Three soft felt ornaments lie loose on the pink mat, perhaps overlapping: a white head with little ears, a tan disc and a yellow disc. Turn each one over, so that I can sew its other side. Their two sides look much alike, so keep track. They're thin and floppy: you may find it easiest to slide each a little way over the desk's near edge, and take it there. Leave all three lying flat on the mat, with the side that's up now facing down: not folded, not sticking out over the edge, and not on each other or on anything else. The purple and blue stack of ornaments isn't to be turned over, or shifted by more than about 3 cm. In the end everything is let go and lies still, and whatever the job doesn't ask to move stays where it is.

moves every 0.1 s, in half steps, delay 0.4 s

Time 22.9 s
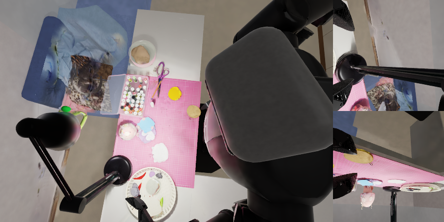C579 R548712293421539452467408480040e622608354 L453663187424558530536500593092e571654184

R484516490495500507500
R487516492495500507500
R493512495
R491506493
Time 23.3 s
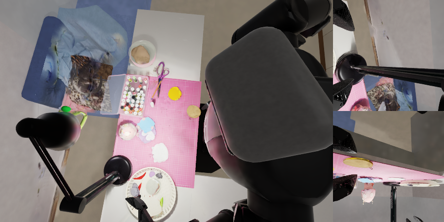C579 R549717294418529450475404484044e621616350 L453663187424558530536500593092e571654184

R490504489
R486502488
R486500490
R489500492
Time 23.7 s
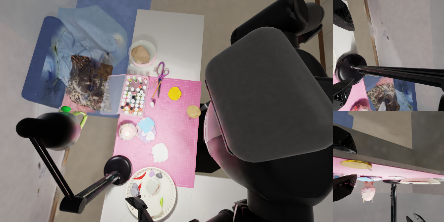C579 R547719293417525450479403487044e619621348 L453663187424558530536500593092e571654184

R490502491
R490502491
R489502492
R490500491
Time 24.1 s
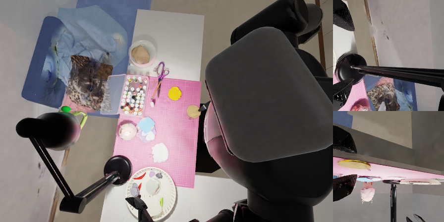C579 R545719291417525450479403486044e618622348 L453663187424558530536500593092e571654184

R493500493
R497500496500500500484
R502502500500500500484
R500500502500500500487
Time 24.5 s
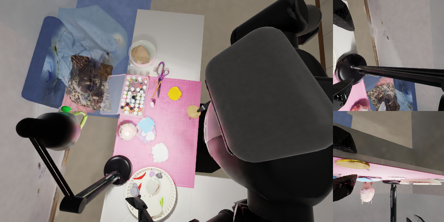C579 R543720291417525450479403486044e618623347 L453663187424558530536500593092e571654184

R501498504500500500474
R503498506500500500478
R501496504500502500477
R498492502500502502488
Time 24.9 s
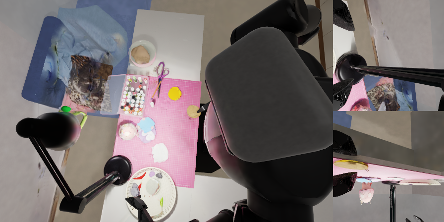C579 R544720290418526449478403486032e618623347 L453663187424558530536500593092e571654184

R498494502500500502491
R498496502500500500491
R498498500500500500491
hold
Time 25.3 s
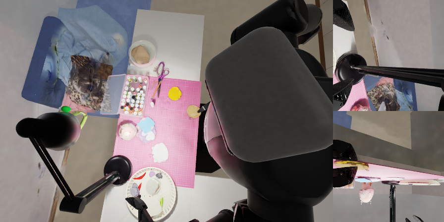C579 R545720290418526449478403486010e618622348 L453663187424558530536500593092e571654184

hold
hold
R496478501501500496491
R494456501503500493491
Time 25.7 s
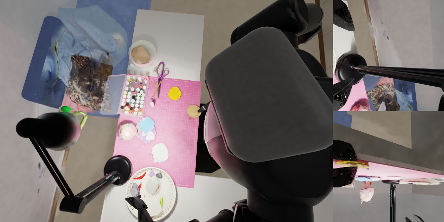C579 R545719291418526449478403486010e619620349 L453663187424558530536500593092e571654184

R490426500505500491491
R491414495508498487491
R484438490505498491491
R480472489503498493491
R476490492503500495491
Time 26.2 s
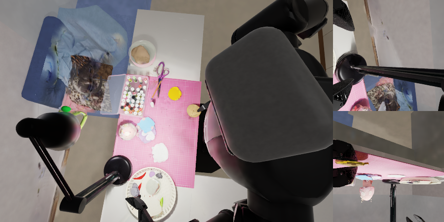C579 R543713291419530450475404484010e620616351 L453663187424558530536500593092e571654184

R474488490503500495491
R474490490503498493491
R474488490503498495491
R479492493
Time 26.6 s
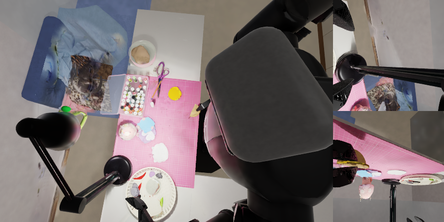C579 R539703289421537451469407480010e621607357 L453663187424558530536500593092e571654184

R476494492502500498491
R474500490503500495491
R470498491501498496491
R470498489501498496491
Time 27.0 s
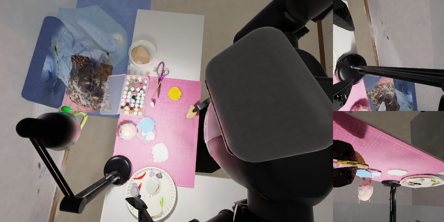C579 R534702288423541451465409478010e620606358 L453663187424558530536500593092e571654184

R468498491
R468498491502500498491
R470500491503500495491
R480498491
